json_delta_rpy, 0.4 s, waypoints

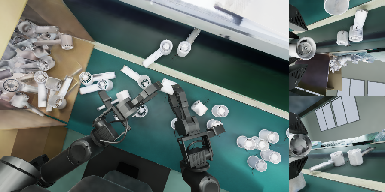R 372 -40 147, 77 61 -17, -28 9 -95, 49. L 354 17 156, 80 -53 -29, 29 -8 95, 74. Camera 266 32 758, 7 4 -100, 36 -93 -1

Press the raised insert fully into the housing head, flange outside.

{"right": {"rotation": {"roll": 0.0, "pitch": 0.0, "yaw": -0.1}, "grip": 0.07}, "left": {"position": {"x": 25.1, "y": -7.1, "z": -5.1}, "rotation": {"roll": -0.2, "pitch": 0.1, "yaw": -0.9}, "grip": 0.31}}
